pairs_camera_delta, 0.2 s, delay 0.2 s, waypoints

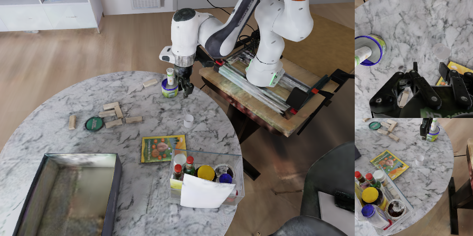R 24 -112 945, 1 61 79, 43 71 -56, 48. Camera 842, 0 -60 -80

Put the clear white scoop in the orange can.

position x=+18 y=+45 z=+15 rotation rx=+0.8 ry=+3.1 rz=+4.6 grip=-21
